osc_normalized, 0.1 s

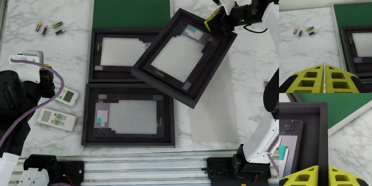R 464 -222 147, 30 66 -69, 81 -55 -18, 11. L 286 277 220, 86 -9 -50, -12 -99 -3, 0. Camera -1 -2 856, 30 2 -95, -2 -100 -3

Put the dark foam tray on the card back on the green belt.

[0.047, 0.017, 0.007, -0.001, 0.004, -0.087, 1.00, 0.000, 0.000, 0.000, 0.000, 0.000, 0.000, 1.00]
